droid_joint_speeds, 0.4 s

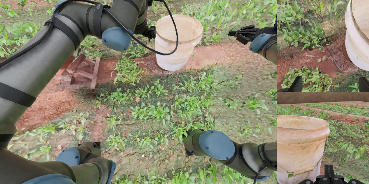R joints -125 -105 -106 -50 160 -80, 529 -552 315, 60 74 -31, 78 -63 0, 1. L joints -115 -98 -86 -63 92 -5, 529 -61 349, 37 -14 -92, -35 -94 1, 87. Camera 70 -10 775, 37 -1 -93, -11 -99 -3

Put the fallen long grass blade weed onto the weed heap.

[0.00, 0.00, 0.00, 0.00, 0.00, 0.00, 1.00, 0.15, 0.17, -0.32, 0.03, 0.03, -0.10, 0.00]
